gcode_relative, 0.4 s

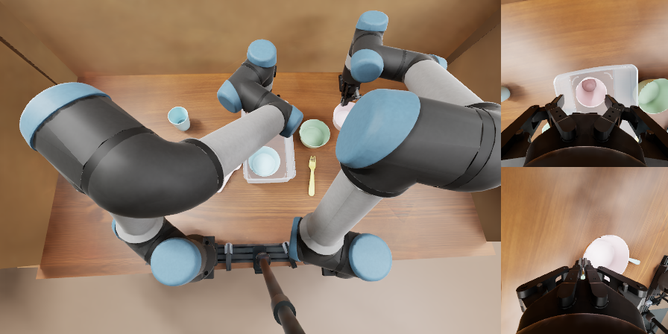R 536 -302 130, -23 -6 -97, -94 -24 23, 3. L 507 17 121, 0 1 -100, -14 -99 -1, 85. Camera 40 55 918, 30 0 -95, -2 -100 0

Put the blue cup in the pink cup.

T1 G91 G1 X-47.3 Y101.4 Z12.6 A-0.1 B0.2 C-0.4 S0.0
T2 G91 G1 X3.5 Y117.4 Z-5.7 A0.1 B0.1 C-1.6 S85.0
